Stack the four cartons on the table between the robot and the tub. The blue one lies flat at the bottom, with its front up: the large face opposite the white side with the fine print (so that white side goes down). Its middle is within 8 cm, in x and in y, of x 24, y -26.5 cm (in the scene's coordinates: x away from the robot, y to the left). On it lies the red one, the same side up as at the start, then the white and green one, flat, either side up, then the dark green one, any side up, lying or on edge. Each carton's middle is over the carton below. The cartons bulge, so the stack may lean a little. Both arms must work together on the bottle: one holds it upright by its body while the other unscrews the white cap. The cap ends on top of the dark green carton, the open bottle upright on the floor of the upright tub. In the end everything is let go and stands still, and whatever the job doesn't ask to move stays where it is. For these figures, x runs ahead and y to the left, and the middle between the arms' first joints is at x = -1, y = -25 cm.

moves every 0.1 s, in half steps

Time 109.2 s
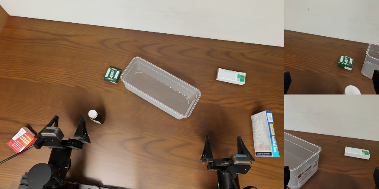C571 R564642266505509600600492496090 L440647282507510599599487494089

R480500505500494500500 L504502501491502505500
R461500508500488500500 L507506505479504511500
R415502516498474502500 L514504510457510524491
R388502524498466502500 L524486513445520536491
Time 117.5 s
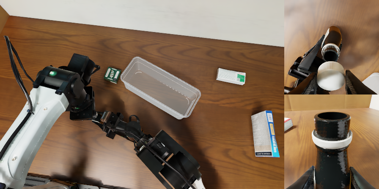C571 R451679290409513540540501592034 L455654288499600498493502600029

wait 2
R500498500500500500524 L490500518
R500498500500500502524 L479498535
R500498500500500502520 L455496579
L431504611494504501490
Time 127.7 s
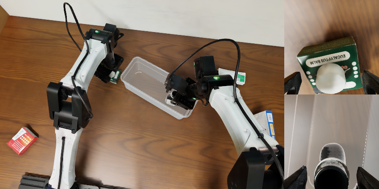C571 R531673309463592514544504590052 L467685337500600498557502582066

R502488502 L500496502
R499466508 L501476510504500499500
R496444515 L504456516508500499500
R497410519 L505434518516500496500
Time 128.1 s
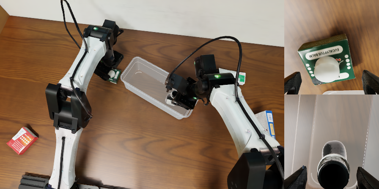C571 R531670309464593512544505589052 L467680339500600501557499582066

R495390523508500503500 L501428510520500495500
R513414508506506499500 L486440490516494496500
R534440499506514497500 L472446476512486498500
R577454473499532492500 L439468442504470499500
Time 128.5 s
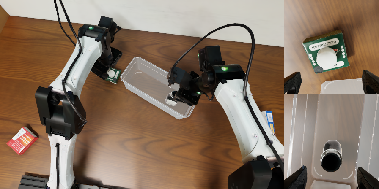C571 R533661309465593513547506588052 L466673337502600508556492583066

R621450454496548488500 L405488419498452500500
R652450434490558485500 L375494401494438499507
R660454430488562484500 L366488398496432499507
R659466428486564484500 L370488396498430498506
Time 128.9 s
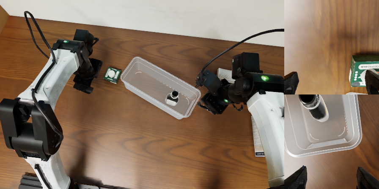C571 R558655299476596515572507569052 L447673323500600505530495595073

R657474427484564484500 L375490393498430500500
R657486423484564484500 L377494390498430498500
R656496421484562484500 L377498388498430498500
R656506419480562485500 L377500388498432498506
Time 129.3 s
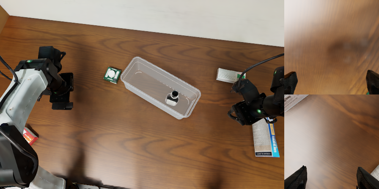C571 R585655287488599511592507538052 L426672306499600503494497600076

R654512417478560485500 L381502390496432499506
R650516422478558487500 L383502390496434499505
R647522426476556489500 L385504389498434498500
R618518447480544491500 L385504387497436496500
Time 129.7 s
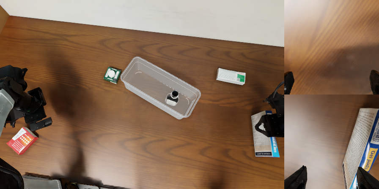C571 R609659274495600502600505506052 L405671289499600501458499591083

R590508463487532492500 L387506387497436496500
R550496481493518493500 L393506390495440497506
R527492494497510496500 L404508393495444495506
R514492500 L431506417497458496500
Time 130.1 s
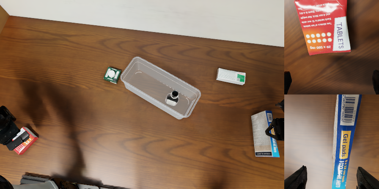C571 R617660270497600498600503496052 L384671274499600500430499571088

R512492500 L455506438497468496500
R512494500 L483506466497484496500
R510494501 L495506482499492496500
R510496501 L503506492
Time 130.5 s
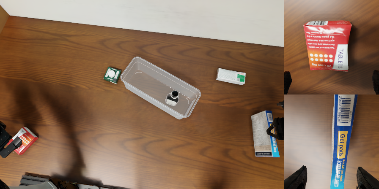C571 R618659271497600498600503495052 L380671269499600500424500565088

R506498499 L503506492
L503506492
L503506492
L505506495
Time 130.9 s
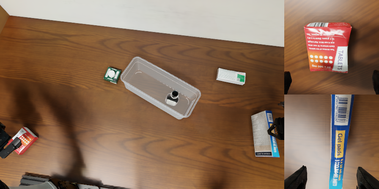C571 R618659270497600498600502495052 L379671268499600500423500564088

L508506497
L508506497
L508506497
L508506497
L504504497
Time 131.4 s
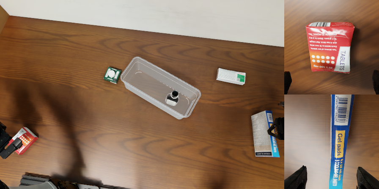C571 R618659270497600498600502495052 L380672268501600499423501564088

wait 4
R506512501
R512524502
R514552502
R515578504500500498500
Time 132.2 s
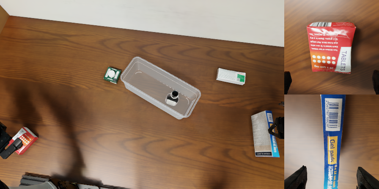C571 R621663272499600500600501493052 L380672268501600499423501564088

R501580494
R492568489493498505500
R493540491495498505500
R495522493
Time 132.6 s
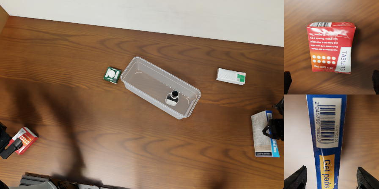C571 R622671272498600498600502493052 L380672268501600499423501564088

R493516493
R493514493
R493514495
R493514495
R493512495500498500495
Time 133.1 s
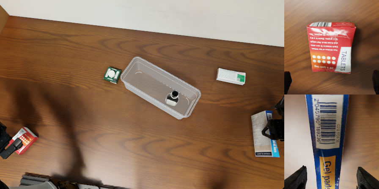C571 R621672271497600497600502493052 L380672268501600499423501564088

R495508497500498500495
R498502498500498500490
R500496502500500500490
R500496502502500500490
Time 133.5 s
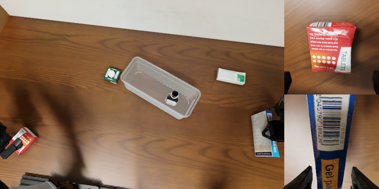C571 R621674271497600497600503494039 L380672268501600499423501564088

R500496502502500500490
R500496502500500500490
R500496502500500500490
R500496502502500500490
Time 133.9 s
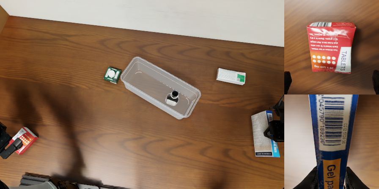C571 R621674271497600497600503494024 L380672268501600499423501564088

R502496502502500498490
R500496500500500500490
R500496500500500500490
R500496502502500500492
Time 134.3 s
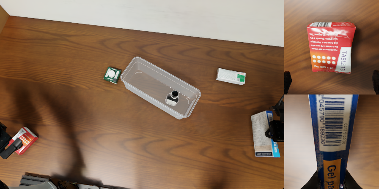C571 R621674271497600497600503494016 L380672268501600499423501564088

R503496504502500498492
R500496502502500498495
R500496500500500500495
R498484500500500500505
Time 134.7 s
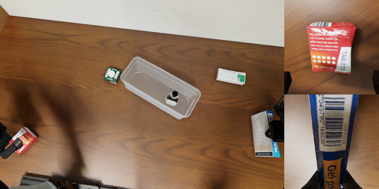C571 R621674271497600497600502494016 L380672268501600499423501564088

R498472500502498498500
R471458496503482490500
R449444493505468481500
R398450478510442468500
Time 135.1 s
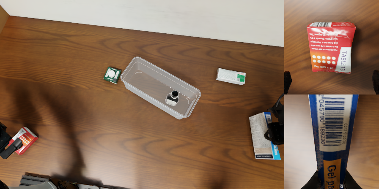C571 R615669269502600498600498503016 L380672268501600499423501564088

R365468473510422460500
R343486460510412458500
R344496456512410458500
R350498453518412459500
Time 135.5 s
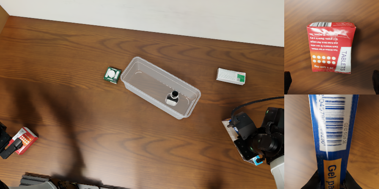C571 R591665265519597512588478542016 L380672268501600499423501564088

R352500457523414462500
R355500458529418465500
R355502460534422471500
R357502464537430476500
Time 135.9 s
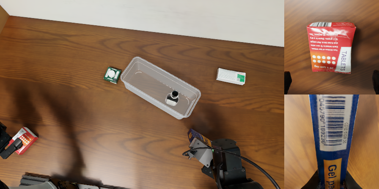C571 R557665256518588544543453577016 L380672268501600499423501564088

R360500470542436484500
R366502493543444492500
R373504514542450496500
R377510544542450496500
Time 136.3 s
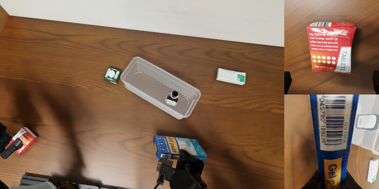C571 R528663257493572569513432573016 L380672268501600499423501564088

R379522560539448488500
R386532563539444476500
R387540559540440470500
R414542537532450467500
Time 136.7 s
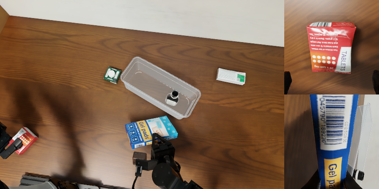C571 R506663270473552581496415553016 L380672268501600499423501564088

R438540517522458469500
R468530501511474476500
R485520494504484485500
R493512491501490492500
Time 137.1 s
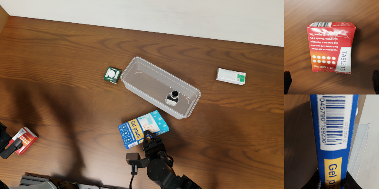C571 R501667272468549581481413545016 L380672268501600499423501564088

R493508493500494498500
R495508493
R495508493
R497508492
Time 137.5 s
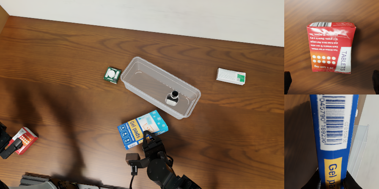C571 R500667271467549581480413545016 L380672268501600499423501564088

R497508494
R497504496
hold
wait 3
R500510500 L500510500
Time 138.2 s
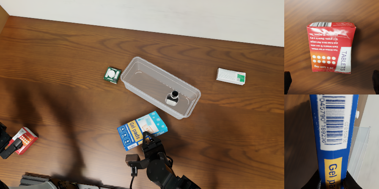C571 R500668271466549580479413545016 L380672268501600499423501564088

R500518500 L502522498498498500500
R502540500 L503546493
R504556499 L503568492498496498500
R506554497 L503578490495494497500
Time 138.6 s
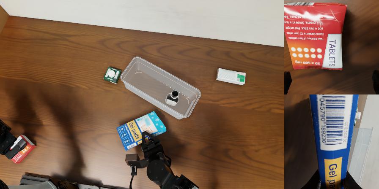C571 R499673271466548581480412544016 L380680268500600500423500564088

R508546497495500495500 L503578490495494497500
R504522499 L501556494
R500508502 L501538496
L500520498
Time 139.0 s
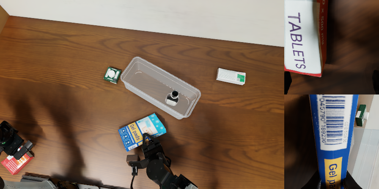C571 R500678271466550580479413545016 L380688267501600499422502563088

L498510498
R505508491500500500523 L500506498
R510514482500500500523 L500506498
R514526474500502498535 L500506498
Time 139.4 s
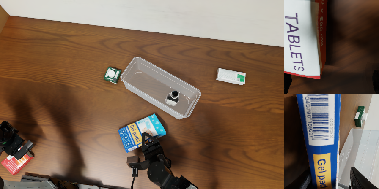C571 R500678269464548580480412544044 L380689267501600499422502562088

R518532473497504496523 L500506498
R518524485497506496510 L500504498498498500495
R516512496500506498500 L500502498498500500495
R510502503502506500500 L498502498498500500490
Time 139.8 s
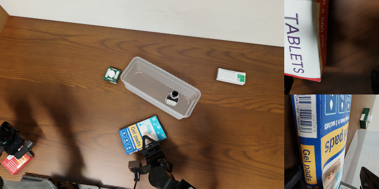C571 R501681266464549579478413544060 L380689267502600499421502562082

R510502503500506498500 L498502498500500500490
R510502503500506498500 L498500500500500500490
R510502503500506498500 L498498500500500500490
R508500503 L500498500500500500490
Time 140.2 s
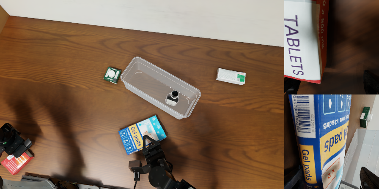C571 R501681266465549580478413544060 L380690267502600498421502562066

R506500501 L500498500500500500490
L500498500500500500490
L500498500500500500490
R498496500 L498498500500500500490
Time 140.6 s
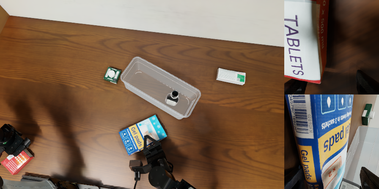C571 R502682266467550580478413545060 L380690267502600498421502562051

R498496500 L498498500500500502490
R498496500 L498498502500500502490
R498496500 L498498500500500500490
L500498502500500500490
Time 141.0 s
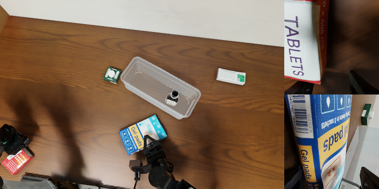C571 R502681266467550580479413545060 L380690267502600498421502562035

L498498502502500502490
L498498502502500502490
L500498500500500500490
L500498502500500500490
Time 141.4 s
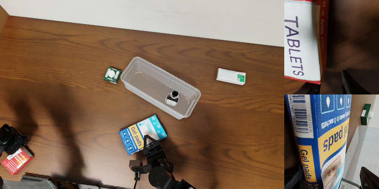C571 R502681266467550580479413545060 L380690267502600498421502562019

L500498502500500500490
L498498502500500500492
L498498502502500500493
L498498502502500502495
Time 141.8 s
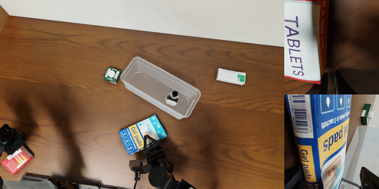C571 R502681266467550580479413545060 L380690267502600498421502562004

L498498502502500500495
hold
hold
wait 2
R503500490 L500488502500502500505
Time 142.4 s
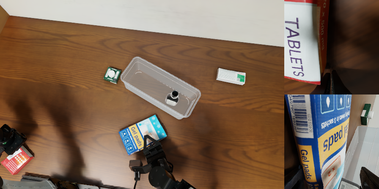C571 R502681266467550580479413545060 L380690266502600498421503561000

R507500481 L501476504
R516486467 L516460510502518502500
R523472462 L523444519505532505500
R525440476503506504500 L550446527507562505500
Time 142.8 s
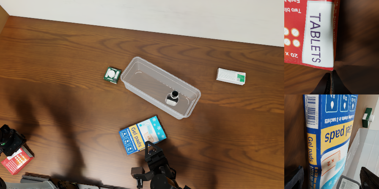C571 R504679260466552578475415546060 L383685266503600497425504567000

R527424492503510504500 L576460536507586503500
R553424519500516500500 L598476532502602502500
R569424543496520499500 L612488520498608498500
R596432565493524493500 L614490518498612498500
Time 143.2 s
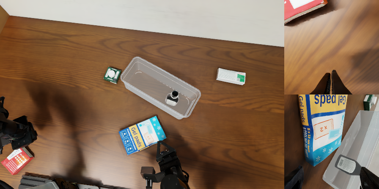C571 R517671261477557579476418553060 L398680271500600499466501594000

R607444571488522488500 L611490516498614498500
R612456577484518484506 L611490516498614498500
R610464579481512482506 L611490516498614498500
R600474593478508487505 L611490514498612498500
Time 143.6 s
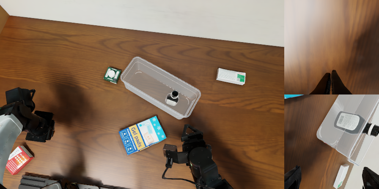C571 R541664274499565576483425564066 L416677275500600499523501597000

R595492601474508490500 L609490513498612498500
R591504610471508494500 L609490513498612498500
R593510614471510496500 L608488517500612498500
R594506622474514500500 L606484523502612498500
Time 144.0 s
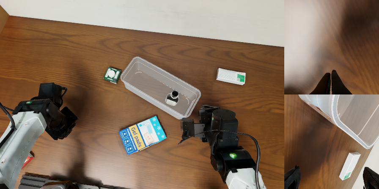C571 R558666292511578562489439579067 L433676276500600498572502569000

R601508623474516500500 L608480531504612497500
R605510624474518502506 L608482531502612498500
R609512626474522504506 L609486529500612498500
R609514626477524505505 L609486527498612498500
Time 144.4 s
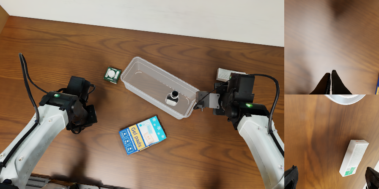C571 R576668311517588544500455589073 L449673280499600500598501519000

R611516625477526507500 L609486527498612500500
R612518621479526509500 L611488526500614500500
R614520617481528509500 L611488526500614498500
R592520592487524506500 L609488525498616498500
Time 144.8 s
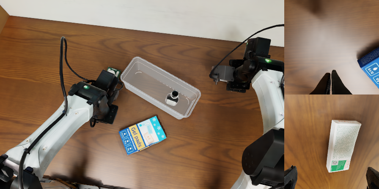C571 R592669331518594528513469594074 L466670285500600500593500464000

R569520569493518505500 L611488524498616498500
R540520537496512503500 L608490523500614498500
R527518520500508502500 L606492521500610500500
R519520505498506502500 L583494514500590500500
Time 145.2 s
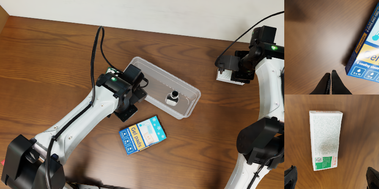C571 R597669337519595527518470594074 L481668290500600500562500421000

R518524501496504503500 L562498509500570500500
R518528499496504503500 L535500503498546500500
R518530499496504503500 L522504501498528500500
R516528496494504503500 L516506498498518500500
